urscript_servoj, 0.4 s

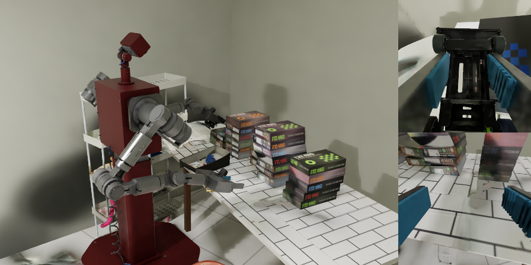R joints 47 -93 80 123 -34 -13 -154, 288 -385 135, 94 1 -35, 1 -100 1, 74. L joints -132 -110 -101 52 -138 40 -11, 721 284 153, 81 17 -56, 6 -98 -20, 38. Camera -668 -1443 879, 55 76 -34, 81 -59 0
servoj([0.8261, -1.6235, 1.4027, 2.1425, -0.5914, -0.2205, -2.6835]) # right
rq_move(0) # right
servoj([-2.3072, -1.9134, -1.7549, 0.9018, -2.4032, 0.7020, -0.1887]) # left
rq_move(124) # left

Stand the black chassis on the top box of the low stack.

servoj([0.8269, -1.6324, 1.3997, 2.1379, -0.5975, -0.2182, -2.6877]) # right
servoj([-2.4576, -1.9471, -2.0855, 0.6604, -2.4277, 0.5145, 0.0155]) # left
rq_move(144) # left
